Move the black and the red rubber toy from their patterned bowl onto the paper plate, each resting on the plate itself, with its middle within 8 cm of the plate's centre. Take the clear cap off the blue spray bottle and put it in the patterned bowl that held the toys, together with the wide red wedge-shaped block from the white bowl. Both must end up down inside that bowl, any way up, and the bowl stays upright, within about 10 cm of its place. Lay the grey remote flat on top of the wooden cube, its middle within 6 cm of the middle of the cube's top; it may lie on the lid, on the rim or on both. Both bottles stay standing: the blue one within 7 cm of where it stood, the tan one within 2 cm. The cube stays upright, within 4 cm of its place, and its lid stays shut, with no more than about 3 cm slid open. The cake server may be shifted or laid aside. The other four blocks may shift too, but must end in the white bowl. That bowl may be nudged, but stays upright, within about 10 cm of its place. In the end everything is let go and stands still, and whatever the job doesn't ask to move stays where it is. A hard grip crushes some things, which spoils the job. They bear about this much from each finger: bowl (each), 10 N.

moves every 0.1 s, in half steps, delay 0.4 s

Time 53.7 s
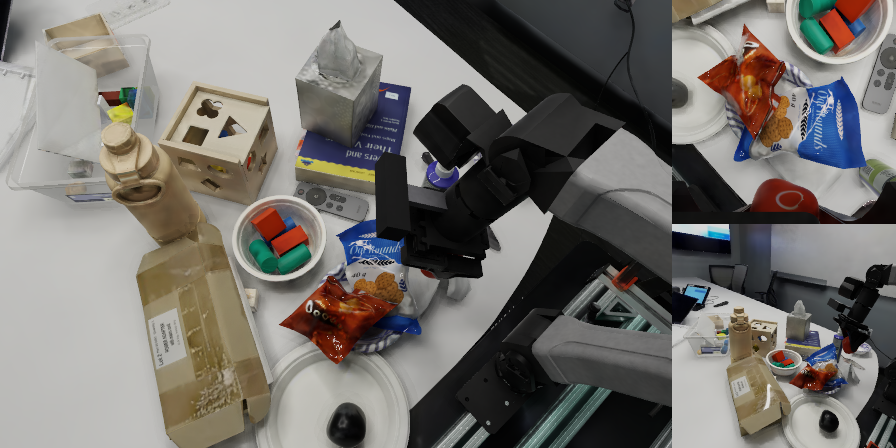C564 R532636304467594496501504600052

R435490454504522506490
R431488453505520508490
R425482455505520510490
R421482455505520512490
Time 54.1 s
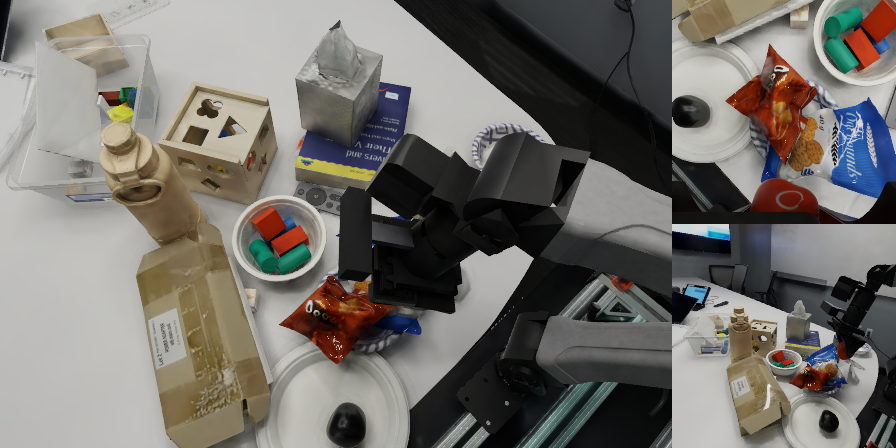C564 R523636293468595498502503600052

R419486453505520512490
R420494451505518514490
R422498451503518514490
R423506453503518514490
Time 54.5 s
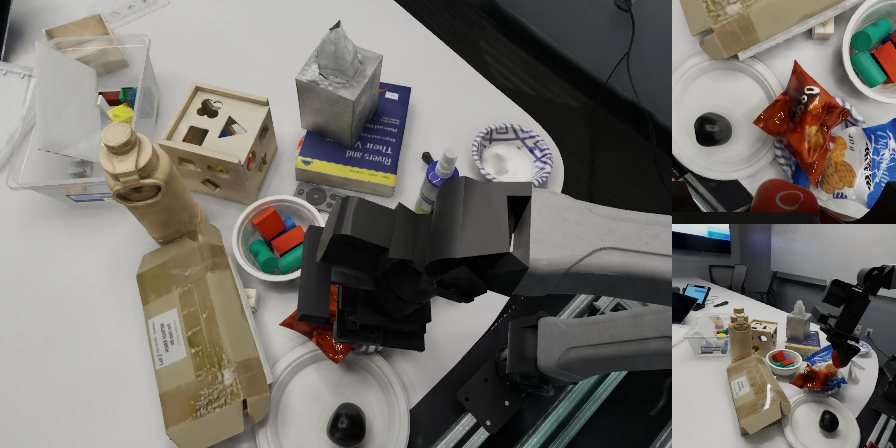C564 R515638283472596498503503600052

R423512453501518514490
R425522453501516514490
R427528455501516514490
R429534457501514516490
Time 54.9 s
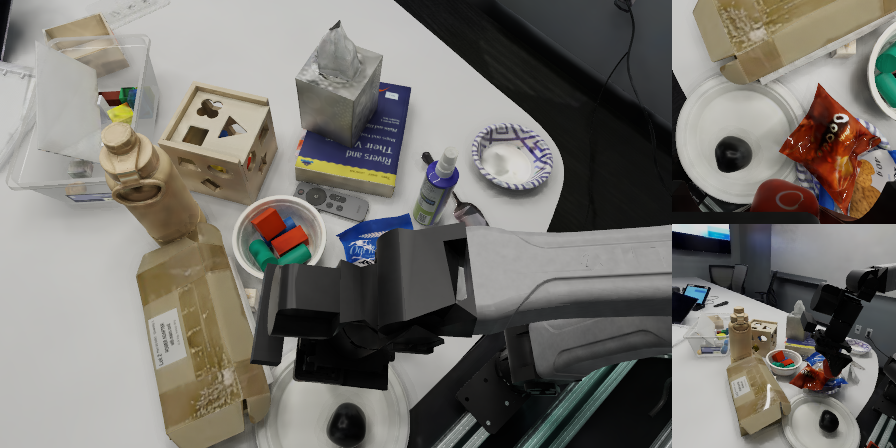C564 R506640274473596501506501600052

R429540459499514516490
R433546462499514516490
R440554466499512514490
R456538479499510512490
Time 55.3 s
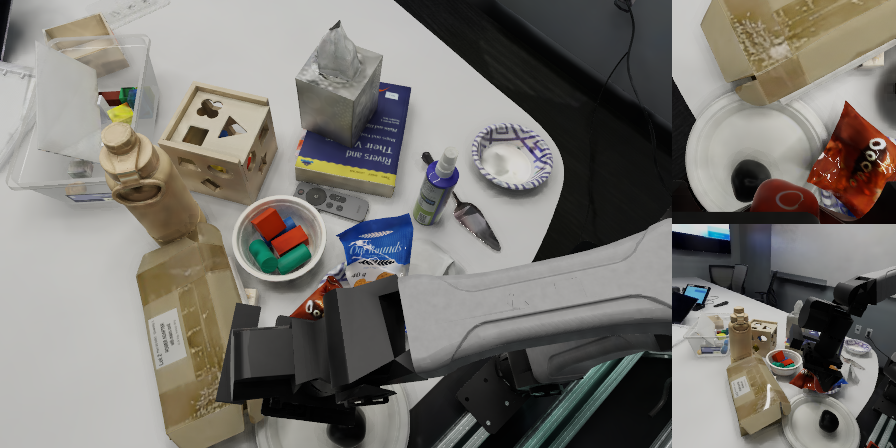C564 R498647266475597503509499600052

R465538484499510512490
R469534490499508512490
R471536490499508512490
R475528492501506510490
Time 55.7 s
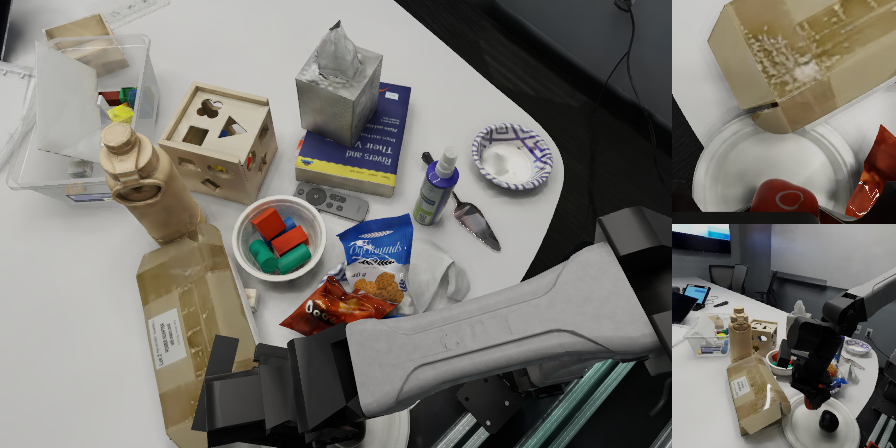C564 R491657260473596504512499599052

R478522494499506510490
R478516496499504510490
R482518497499504508490
R486518499501504508490
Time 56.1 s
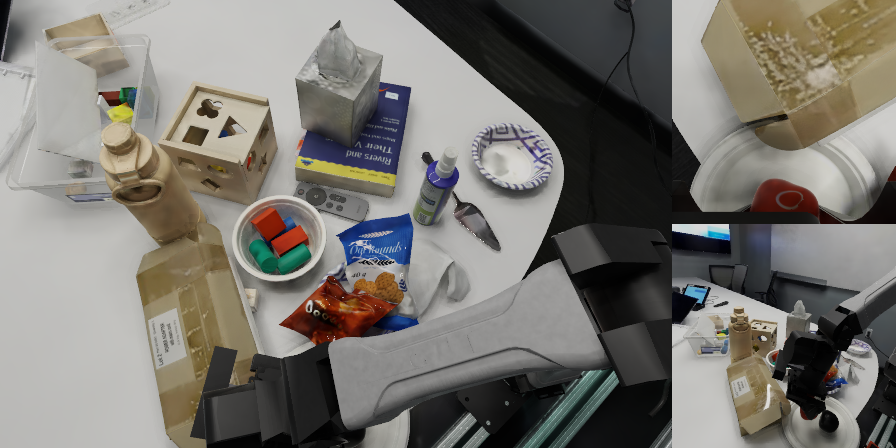C564 R489664258472596505514499599052

R486516499501504508490
R486512499501504508490
R484512499499504508490
R486510499498504506490
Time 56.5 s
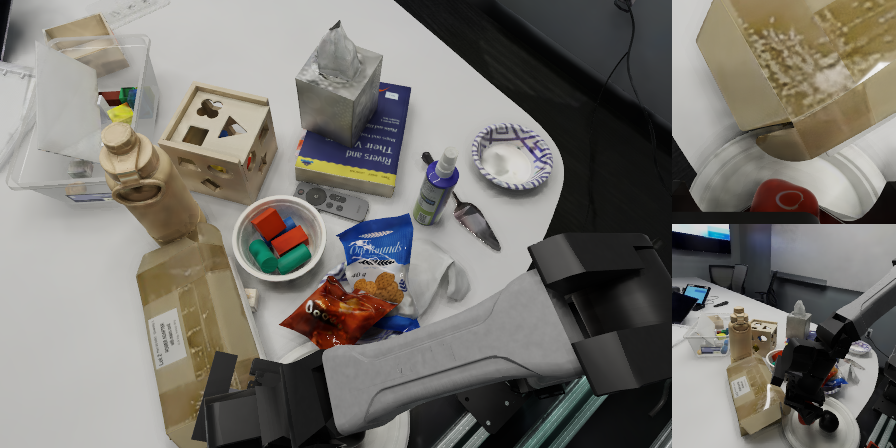C564 R488667257471596505515500599052

R488506499498504506490
R488500499500504506490
R490496499500504506490
R490496501500504506490
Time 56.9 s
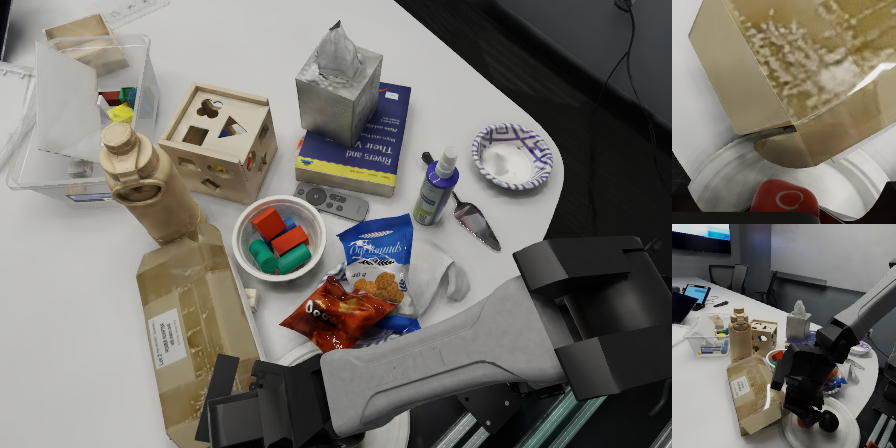C564 R488670257471596505515499599052

R490496501500504506490
R492496501
R494496500
R498496500
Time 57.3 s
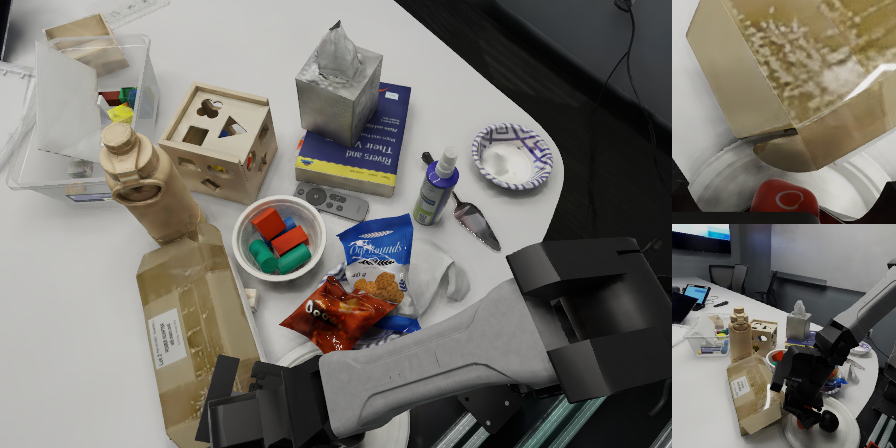C564 R488671257470595505515500599052

R498496500
hold
R500496500
R500496498
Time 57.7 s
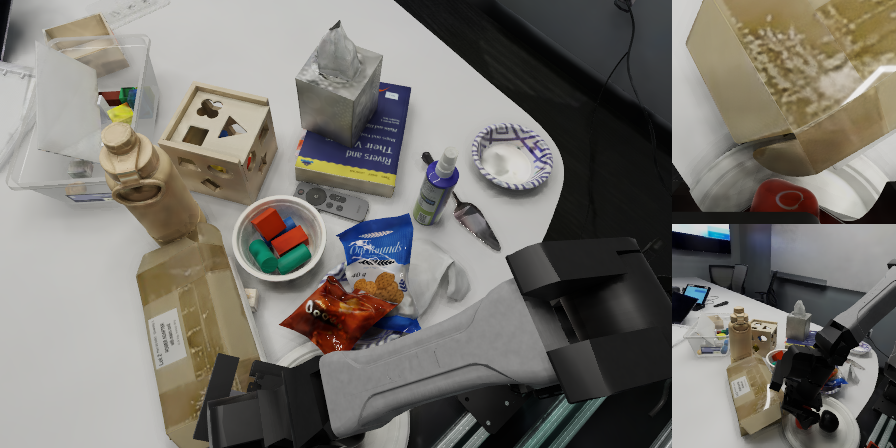C564 R487671257469595506516500599052

R500496500
R500496500
hold
R498496500
R498496500
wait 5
R500500500498500500517
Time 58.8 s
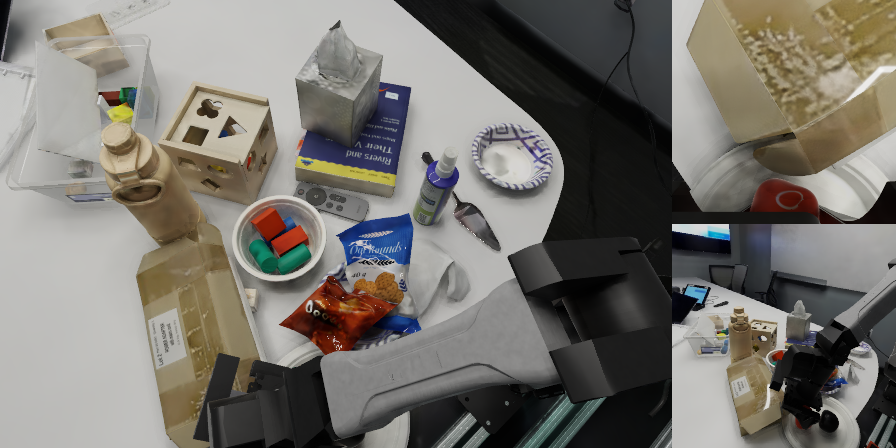C564 R486671257468595506517500599052

R500500500498500500517
R500500500500500500514
hold
hold
hold
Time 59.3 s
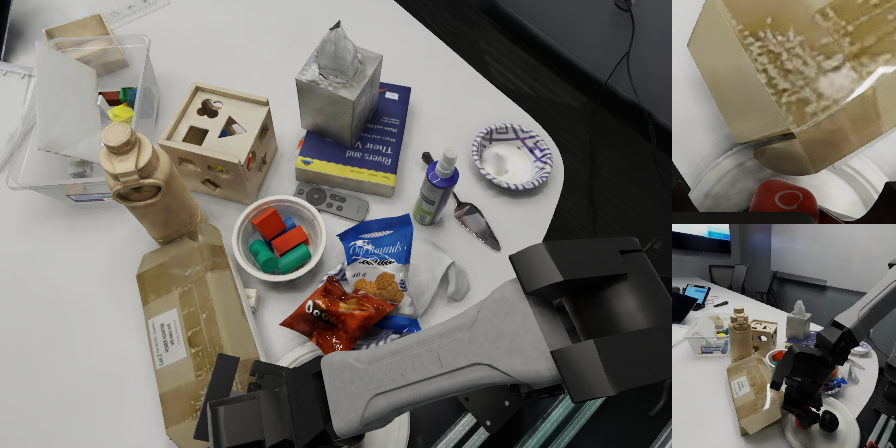C564 R486671257468595506517500599062

hold
hold
R500472500
R500444500
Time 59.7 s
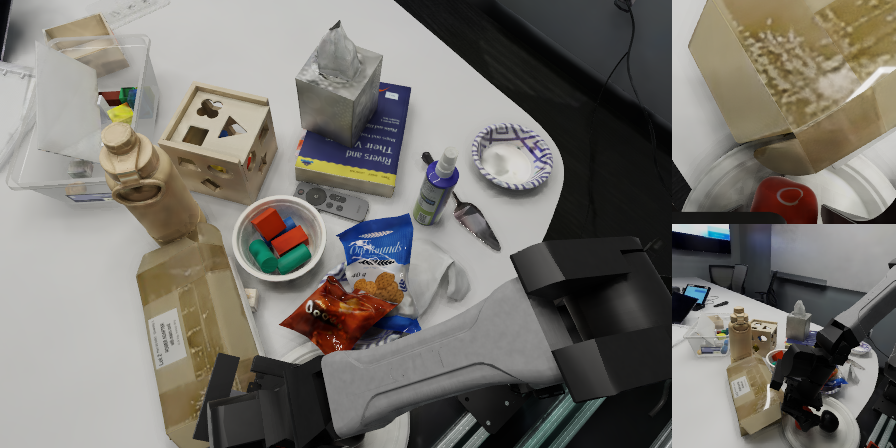C564 R486671257468595506517500599068

R502416498
R498400496498500500500
R508400495
R520408495499502490500
R532414498501502486500
R536414496501502484500
R538414505499502486460
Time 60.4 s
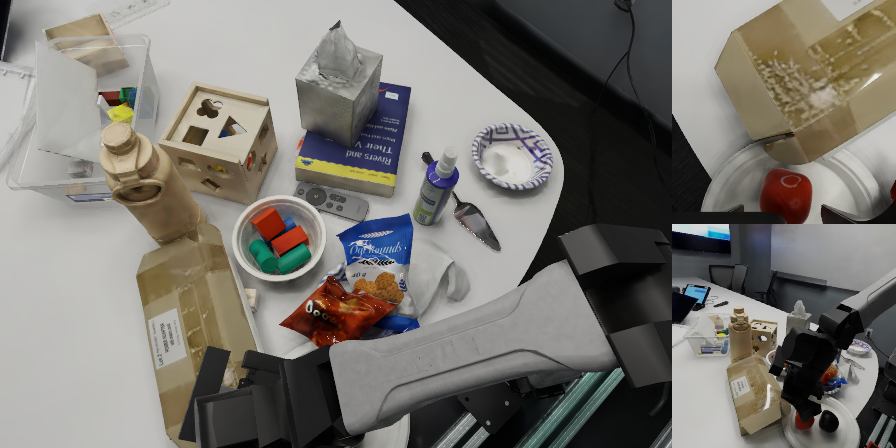C564 R484659257465593505517501599068

R539414513499504486460
R537424536499504486460
R534436554499504486481
R529458578499504486500
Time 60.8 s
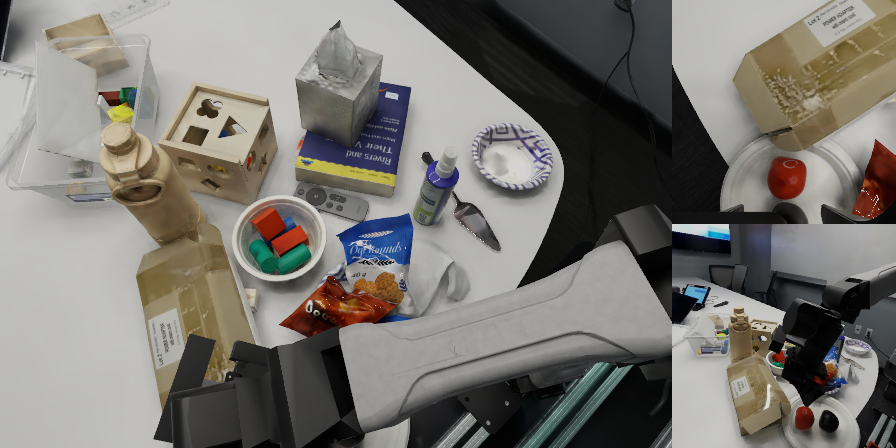C564 R485644256466594505517501598061

R528472586501502486500
R522482585499498488500
R516486581499494490500
R512490581500494494500
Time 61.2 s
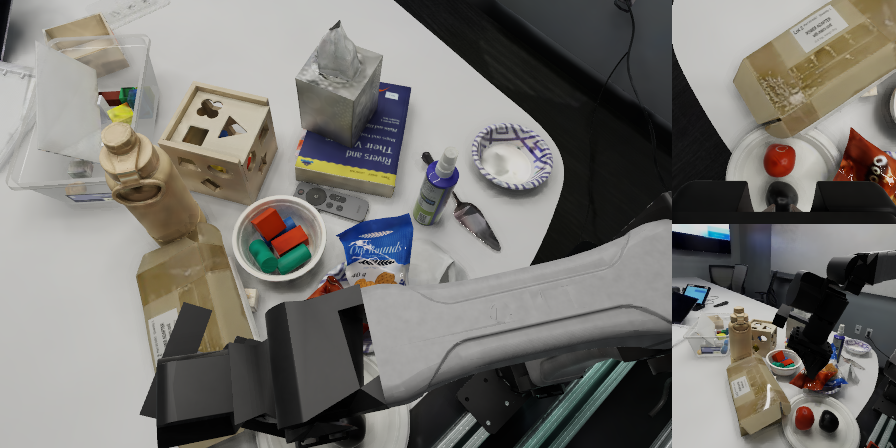C564 R487633261468595505521502598013

R508492582500492494500
R508496582498492494500
R506498582498492494500
R504502582497492492500
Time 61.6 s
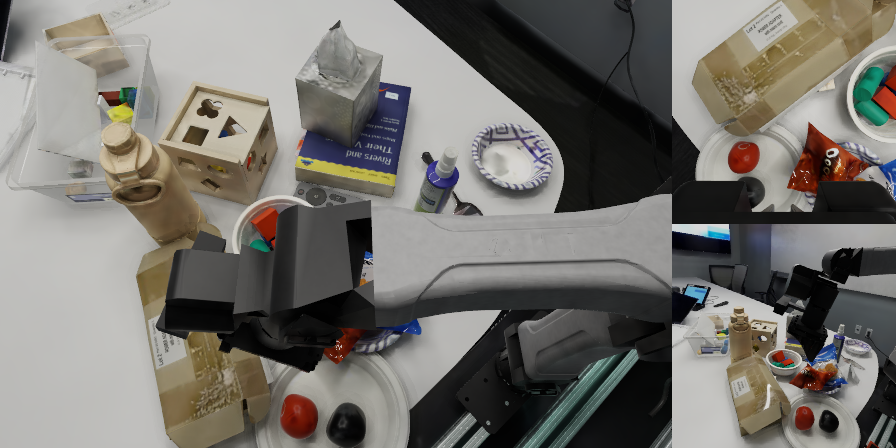C564 R489630276473596507525500597014

R504508582497492490500
R506510582497494490500
R508510582495494490500
R510512582495494490500
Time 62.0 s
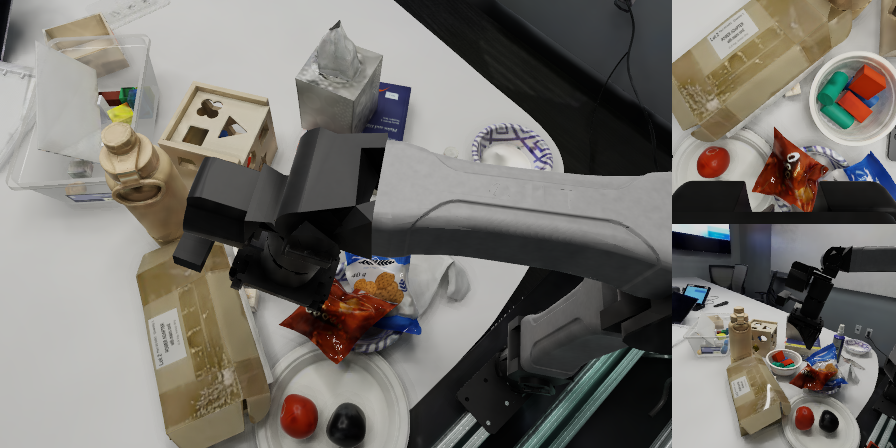C564 R491629291474596507527500596014

R508514582495494492500
R510518582495494492500
R510522582495494490500
R508526582495494490500
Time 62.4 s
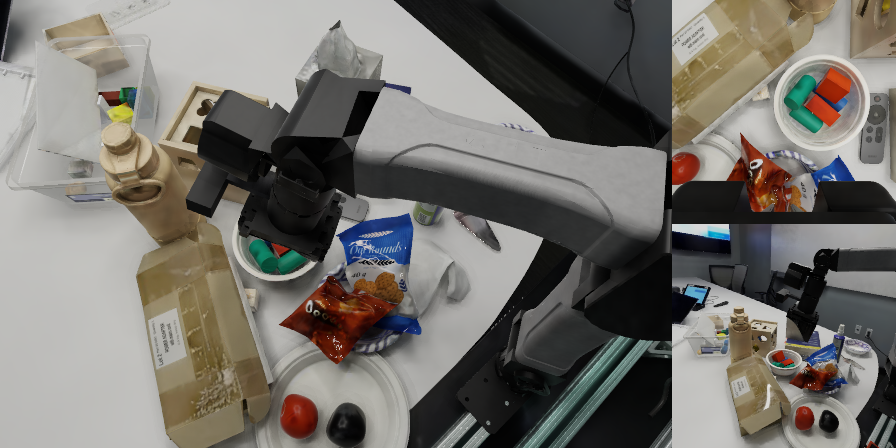C564 R492630305476597507529500596014

R507530580495494492500
R507534578495496492500
R507538578495496492500
R505542578495496492500
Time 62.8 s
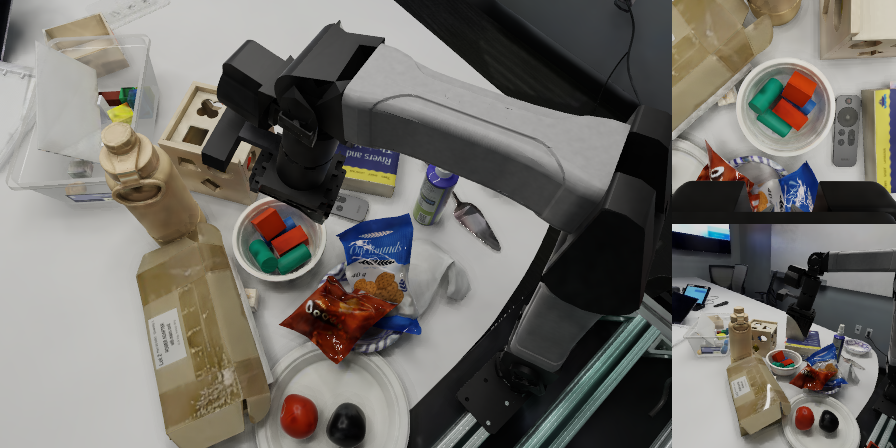C564 R493632319479597507530500595014

R505546578493496492500
R504534552496496494500
R501536544496496496500
R501534538496496498500
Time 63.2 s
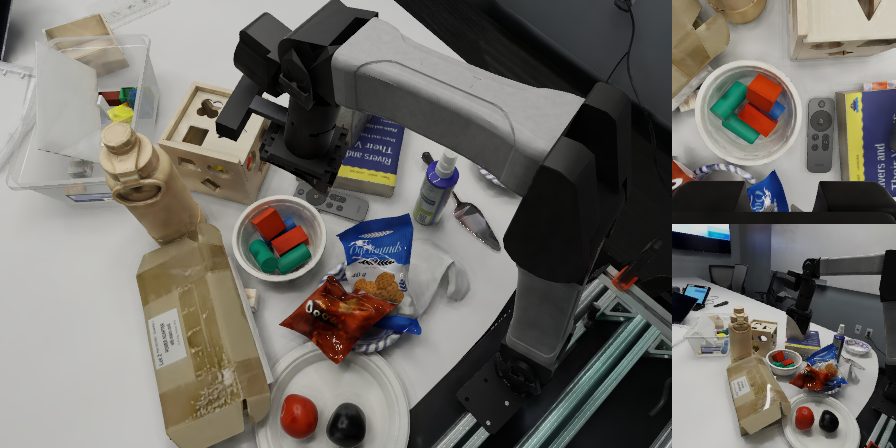C564 R495636333482598507531499595014

R497538542
R494534534
R496536528
R493534519498498500500
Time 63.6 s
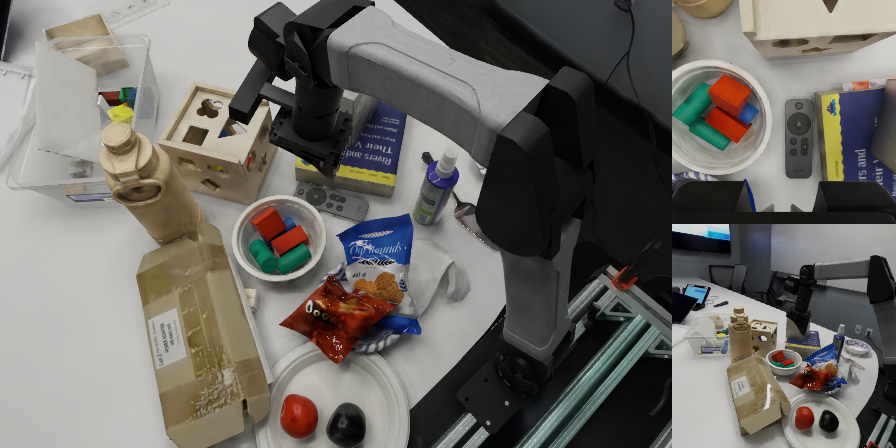C564 R497641342484599505532500595014

R493536515
R497540512
R501544510496498496500
R503544508496498494500
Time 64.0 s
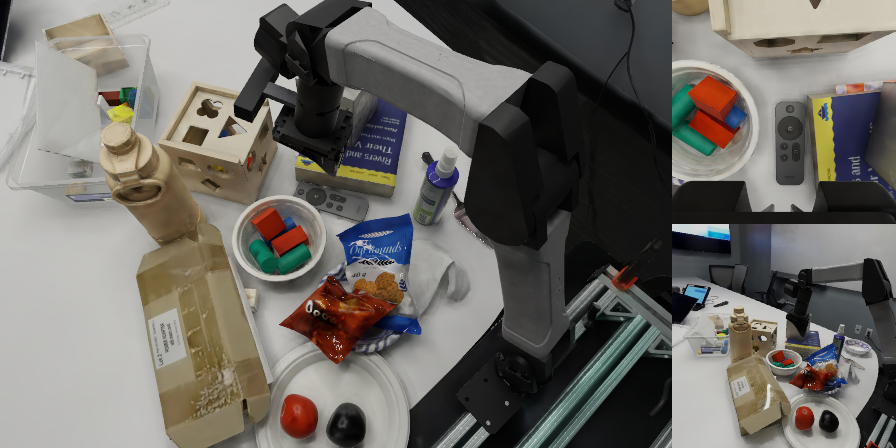C564 R497644346484599505532500595014

R501544508496498494500
R503542508496498496500
R503536508496498496500
R504532506496500496500
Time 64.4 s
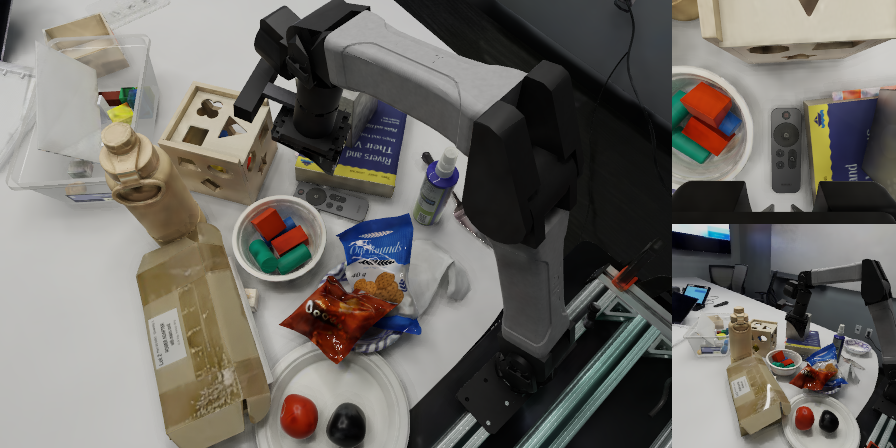C564 R496647347483598506532500595014

R502526506
R502524504496500496500
R504524502494500496500
R504524502494500494500
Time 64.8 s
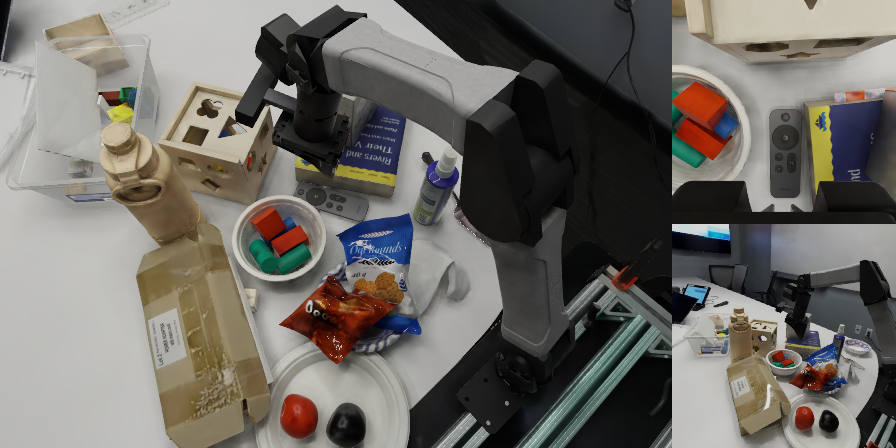C564 R496649348484598506531500595014

R504522502496498496500
R502512500
hold
hold
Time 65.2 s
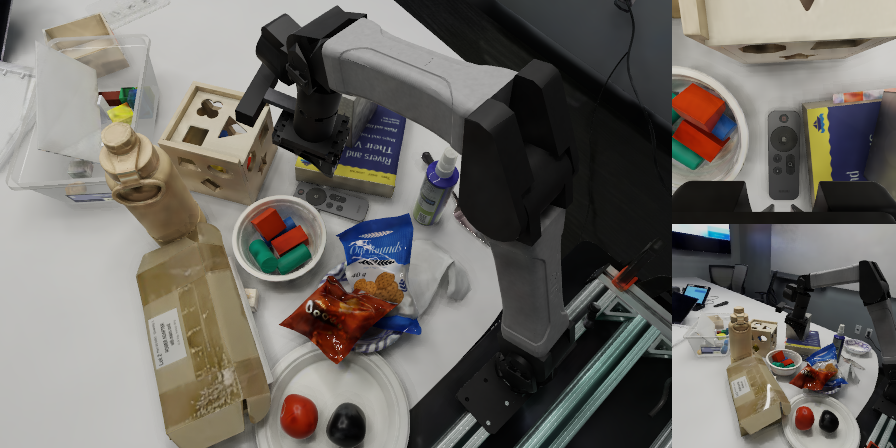C564 R496650348484599506532500595014

hold
hold
hold
hold
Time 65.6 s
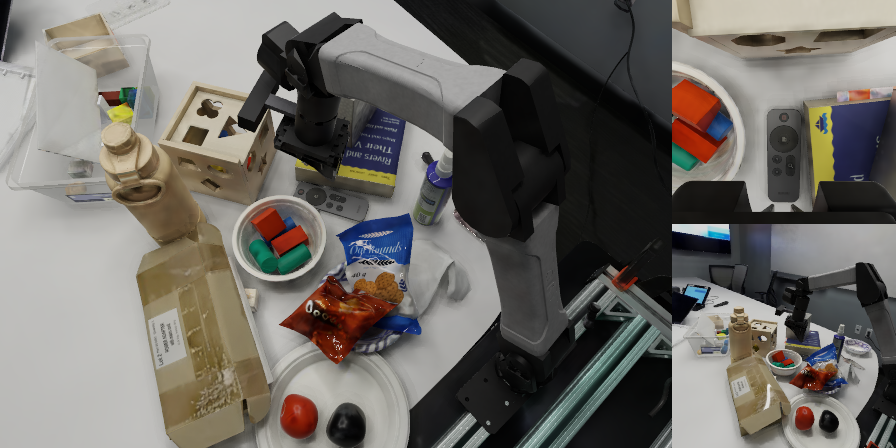C564 R497653348485599504531501595014

hold
R498496500
R498496500
R498496500
R498496500
R498496500
R498496500
R498496500
R498496500
R498496500
R500496500
R502520502
R502544502
R502566500
R502572502
R496552506
R493550511
R493550511
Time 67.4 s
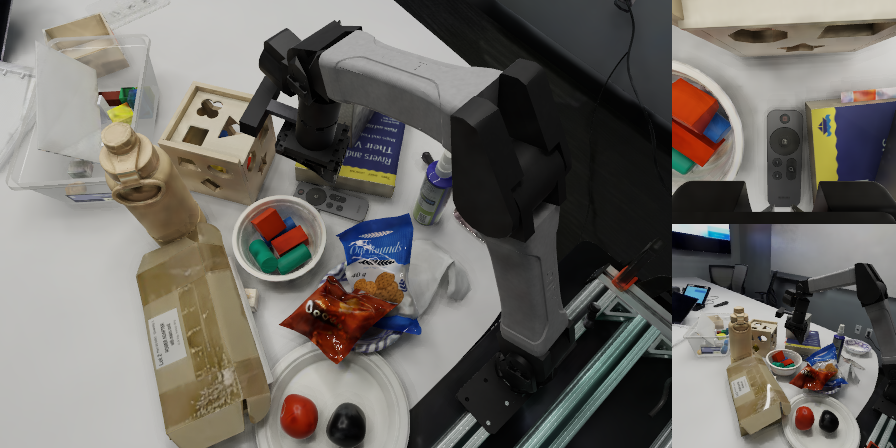C564 R497657348486599503531501595014

R496556506
R502552502
R502552500
R504550500496500496500
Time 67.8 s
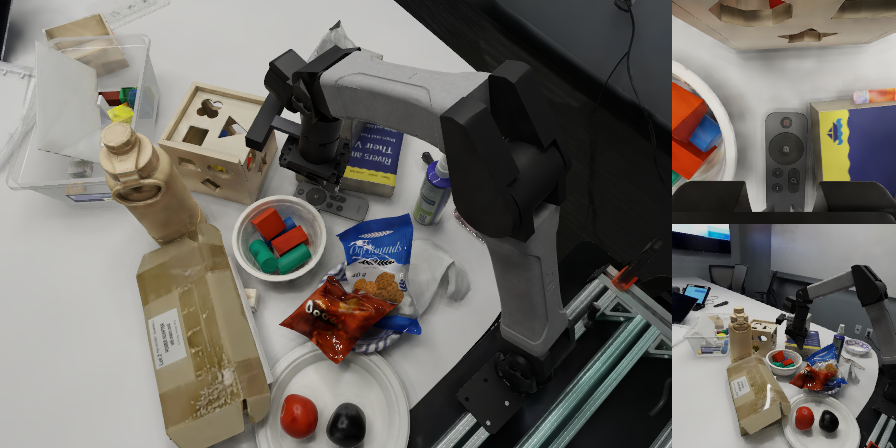C564 R497663348484599504531501595014

R504550498496500494500
R506550496494500494500
R508548495494500494500
R508548495494500494500
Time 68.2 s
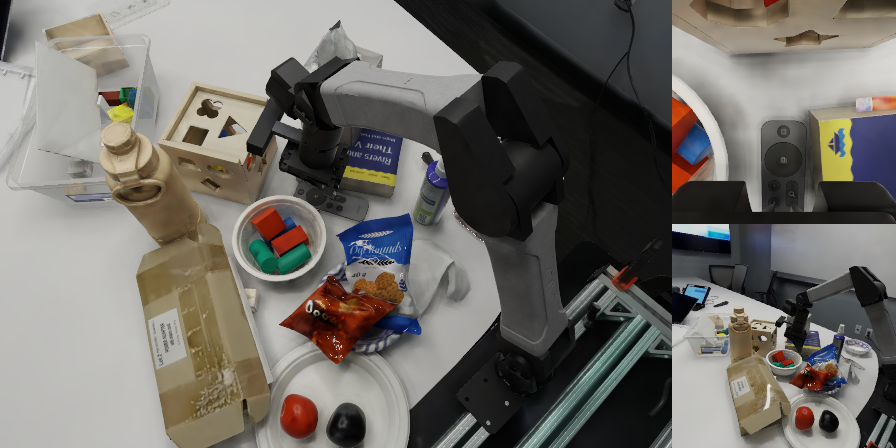C564 R496667348483598506531500595014

R508544495496500494500
R508538495496500494500
R510534493496500494500
R510530495496500494500
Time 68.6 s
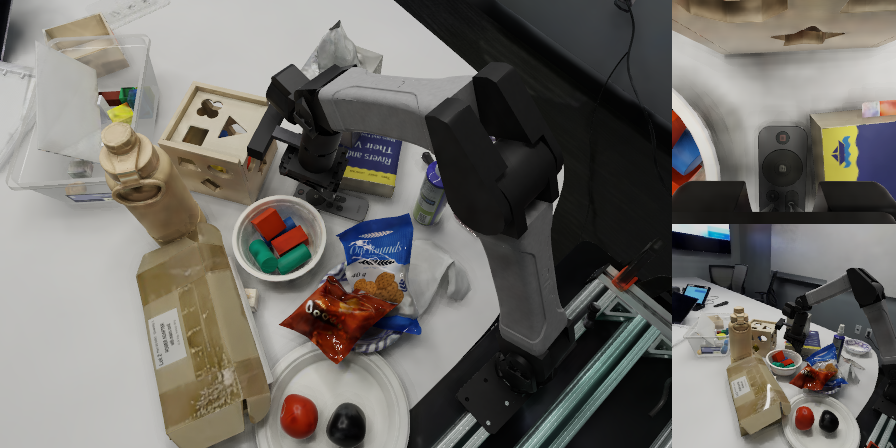C564 R496670349483598506531500595014

R510530493494500494500
R510528493494500494500
R510526493494500494500
R508516495
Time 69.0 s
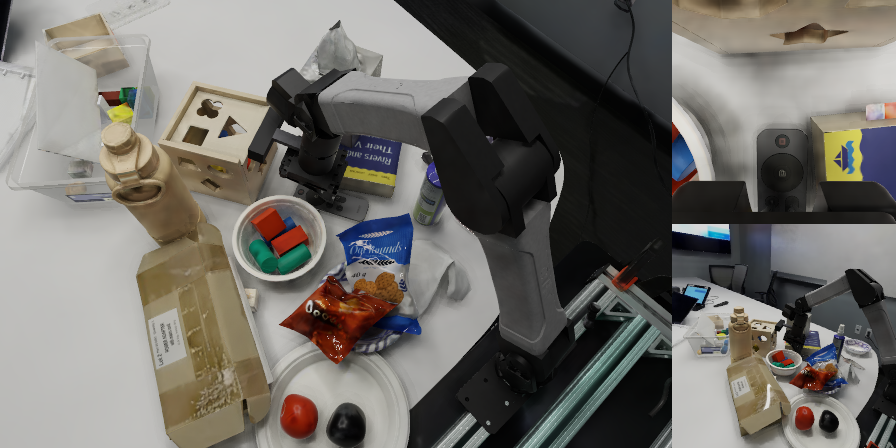C564 R496672349483598506531500595014

R506512498
R506512498
R507512481
R508512467
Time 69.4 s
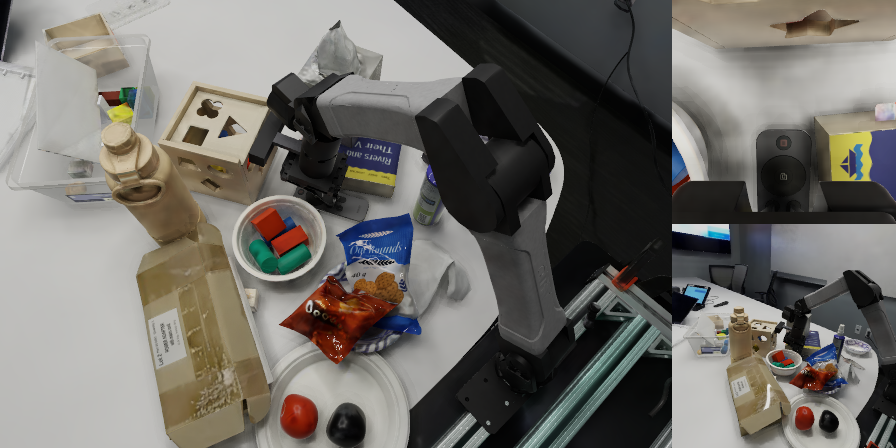C564 R496674348484599505531500595014

R509512457
R513512451496502496500
R514512445493502492500
R514512447491502491500
R514512447489502491500
R516512447489502491500
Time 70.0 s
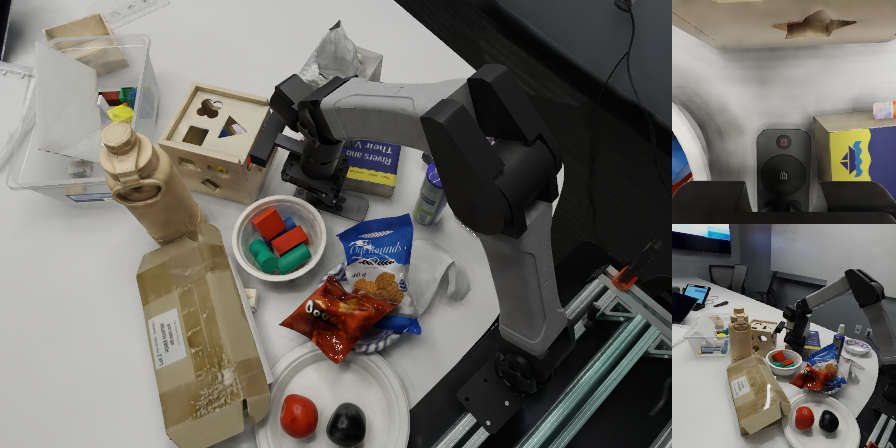C564 R496674348481598507531499595014

R516512443487502491500
R516512441487502491500
R516512441487502491500
R516512445487502491500
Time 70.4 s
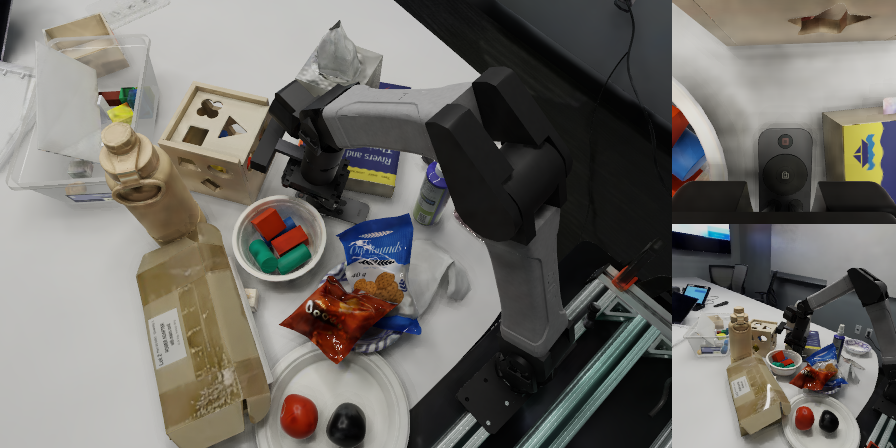C564 R496674346481598509531497595013

R515512451487502491500
R515512455487502491500
R515512457487502491500
R515512457487502491500
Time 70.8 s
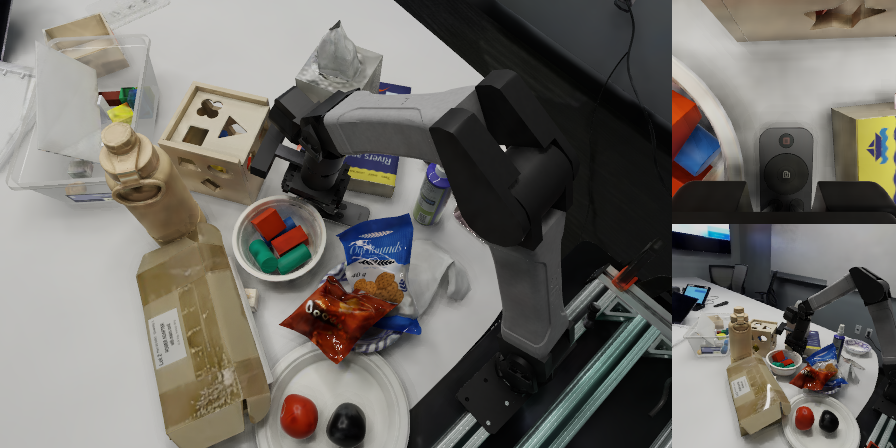C564 R497674344481598510531497595013

R515512457487502491500
R515512457487502491500
R515512457487502491500
R526512466487502491500
R534512476487502491500
R541512481487502491500
R545512483487500491500
R549512487487500491500
R547512487489500489500
R547512489491500487500
R549512491493500484500
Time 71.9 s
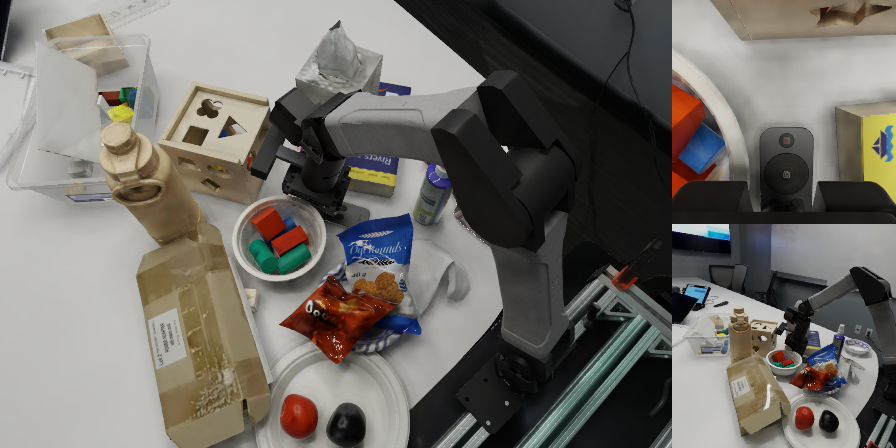C564 R497674343480598509531498595013

R552512494493502484500
R554512498493502484500
R554512496495502484500
R548512495495502484500
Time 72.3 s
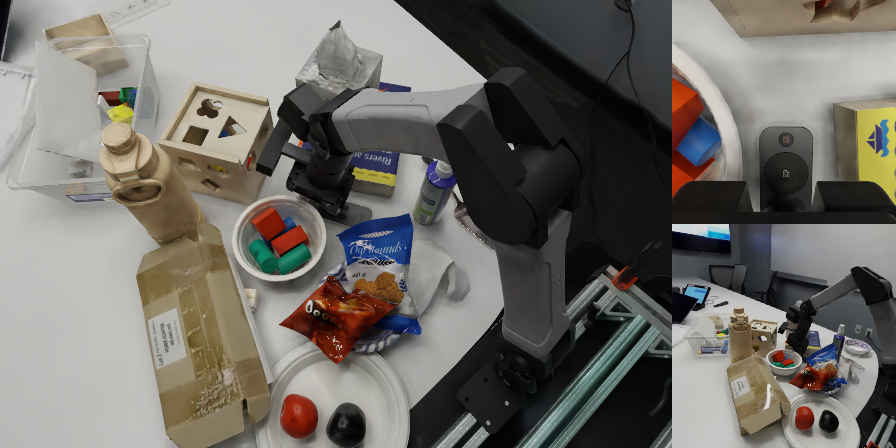C564 R498674344478597506530501595013

R541512489495502484500
R539512489495502484500
R539512489495502484500
R539512487495502484500
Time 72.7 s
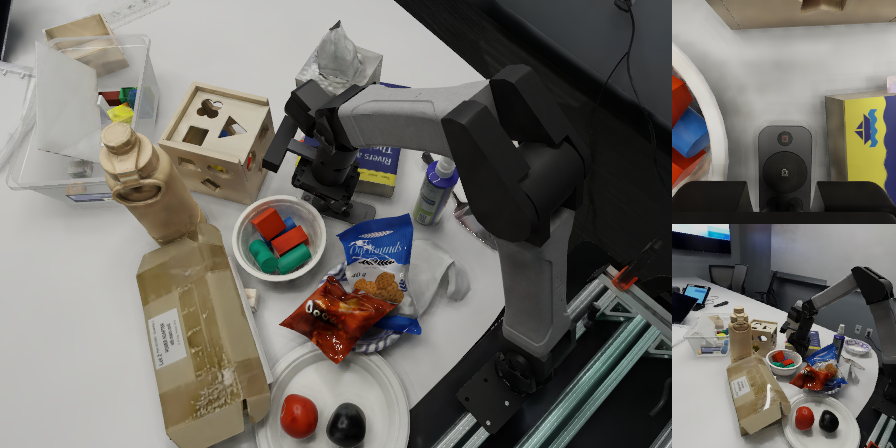C564 R500674345478597505530502595013

R539512487495502484500
R537512487495502484500
R537512487495502484500
R533512478495502484500
R528512470495502484500
R526512464495502484500
R528512464495502484500
R527512462495504484500
R525512458493504484500
R523512452491504485500
R521512448489504485500
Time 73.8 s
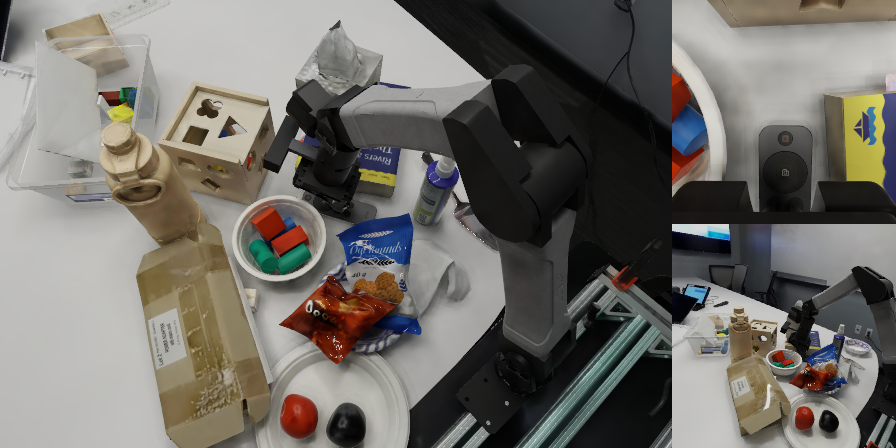C564 R500674345478597506530501595013

R518512445487504487500
R518512447487502487500
R519512449487502489500
R519512453487502489500
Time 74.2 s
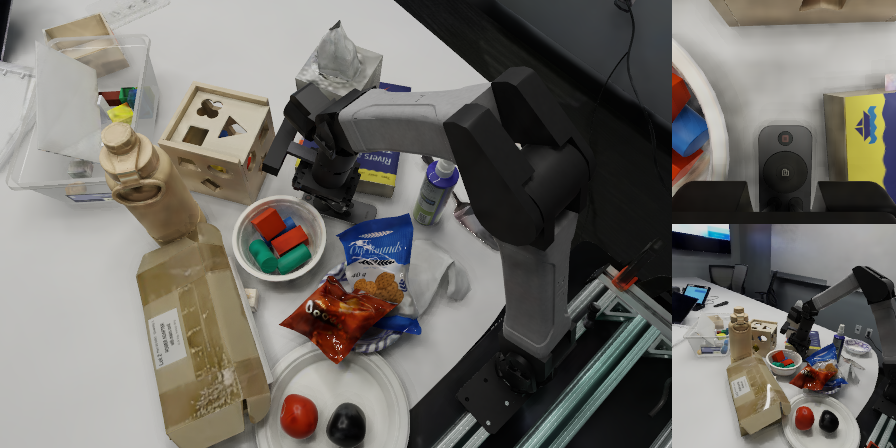C564 R500674345479597509530498595013

R519512455487502489500
R519512457485502489500
R519512457485502489500
R519512457485502489500
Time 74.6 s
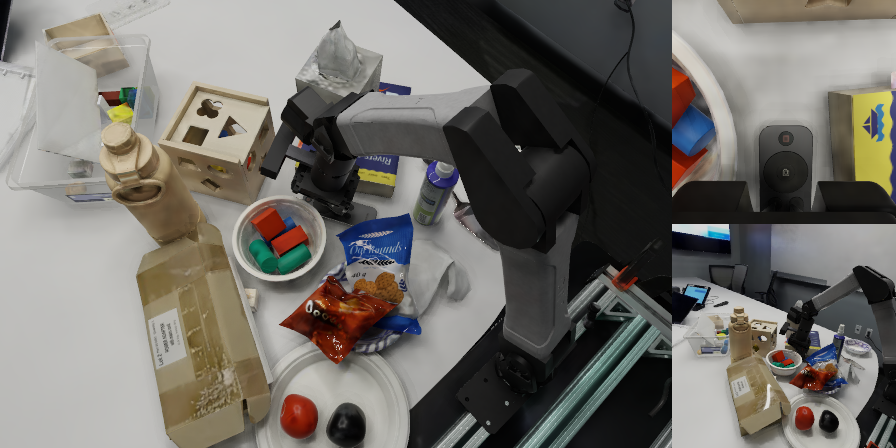C564 R500674344480598510531497595013

R519512457485502489500
R516506471485502489500
R513502485485502489500
R512488501487502491500
R509472515490502495500
R501466514497504510540
R495460512506504524540
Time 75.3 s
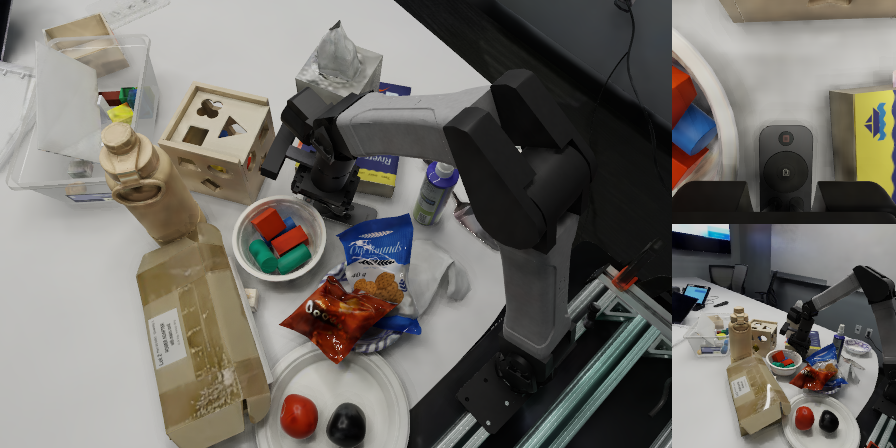C564 R500674343481598509531497595013

R486454507513506537528
R476446508519506545507
R469452518519504539500
R462460527518502531500
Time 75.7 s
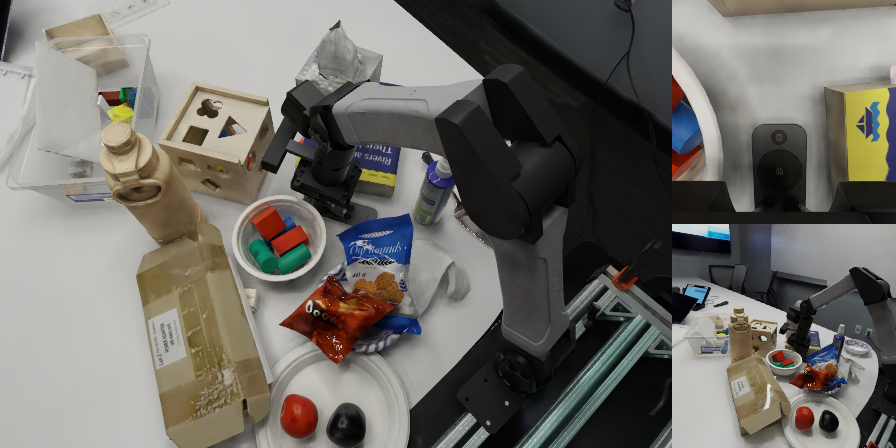C564 R502674344483598504532502595037

R464472527515502521500
R475480516511502515500
R483486511509502511500
R485488509507502510500
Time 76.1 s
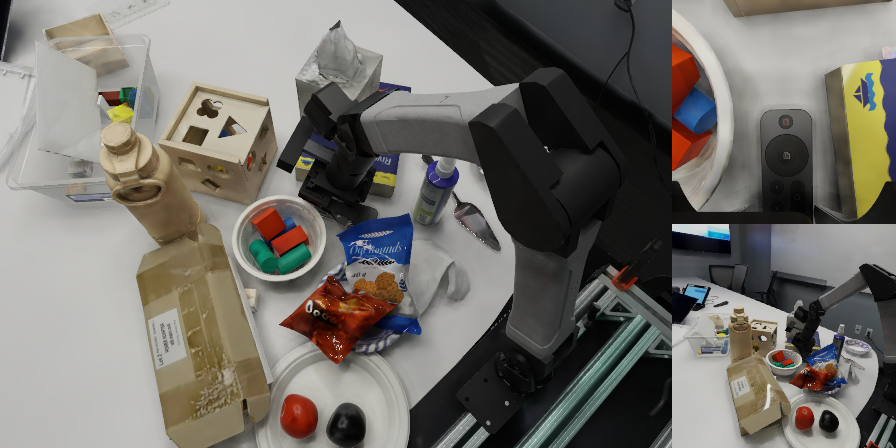C564 R503673343471595507534504594056

R485482509507502508500
R485480509507502508500
R488480507504504506500
R488480507504502506500
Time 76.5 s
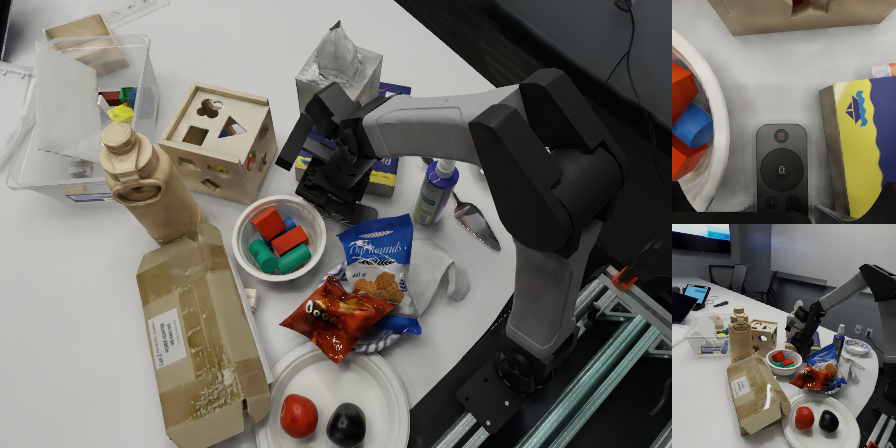C564 R501674344466594509533503594056

R490480505504504506500
R490480505504502506500
R490482505504502506500
R492482505504502504500
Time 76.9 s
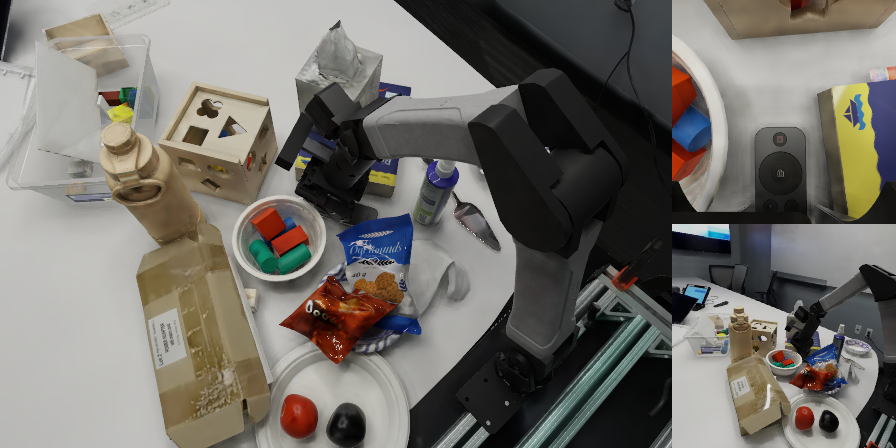C564 R500674345465593510533502594056

R492482505
R494484504
R496488504
R498494504
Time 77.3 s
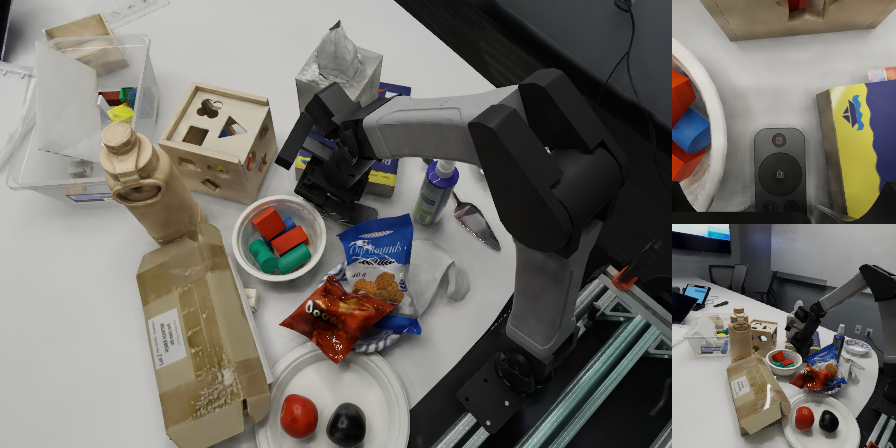C564 R500674345465593511534502594056

hold
hold
hold
R496500498500502500500
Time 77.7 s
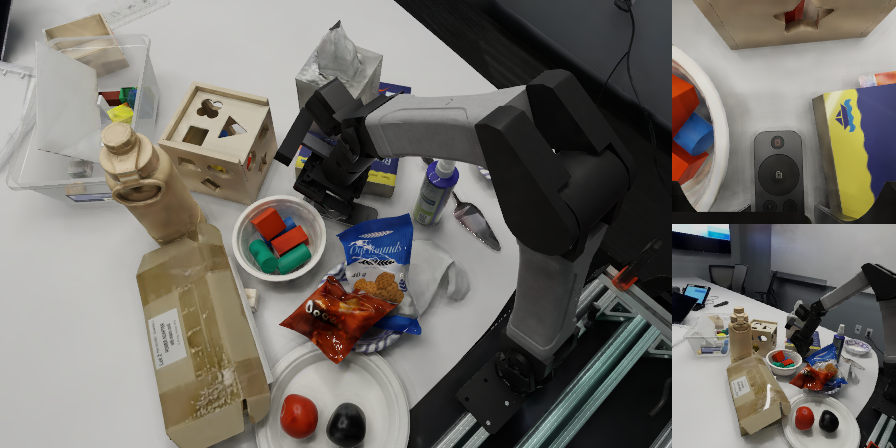C564 R499672345464592512535501594056

R491502493
R491508493
R494514494
R496520494
R500526496
R504532496
R506536496
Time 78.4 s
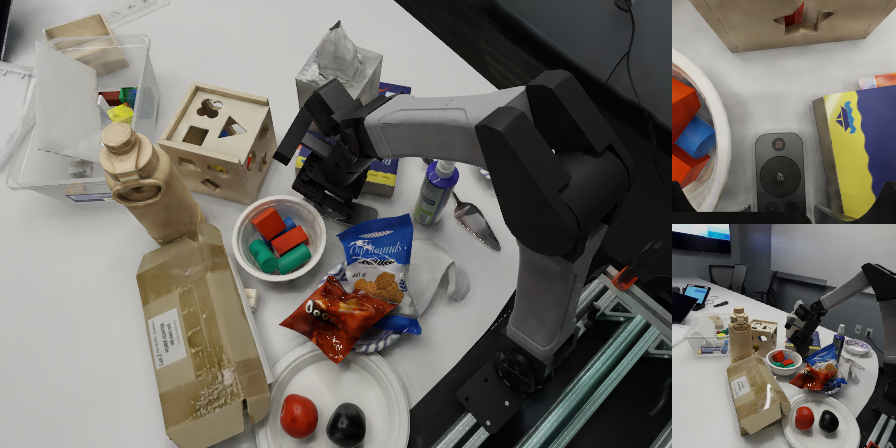C564 R498672345463592513536502593056

R506534494496502494500
R509536489496502494500
R511534487493500492500
R511534487493500492500
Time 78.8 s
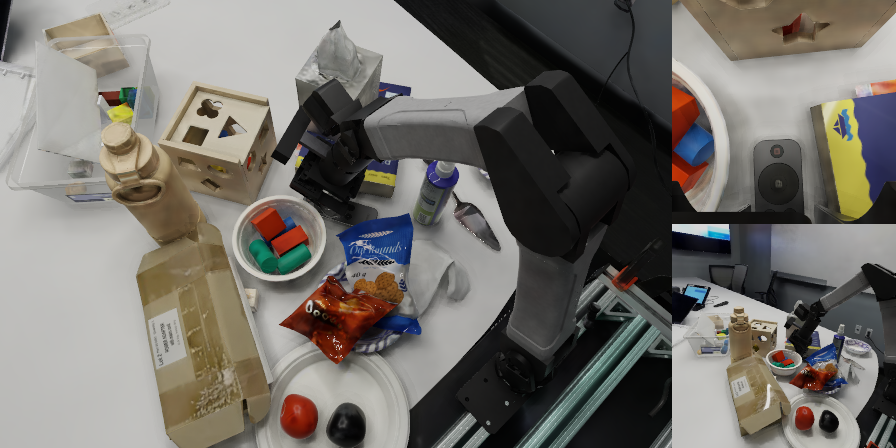C564 R497672346461591515536500593056

R509530489493500492500
R509530489493500492500
R509526489496500494500
R507522489496500494500
